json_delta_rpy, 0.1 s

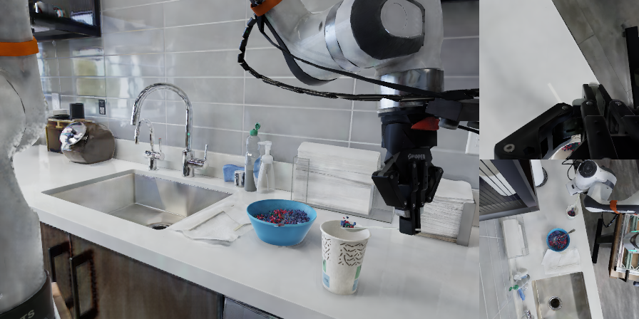R 484 -243 172, -4 -17 -98, -98 19 1, 8. Camera 12 -418 358, 62 75 -21, 77 -63 3

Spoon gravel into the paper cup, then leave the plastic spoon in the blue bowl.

{"arm": {"position": {"x": 1.3, "y": 5.0, "z": 2.0}, "rotation": {"roll": -3.9, "pitch": 0.7, "yaw": 0.1}, "grip": 0.00}}
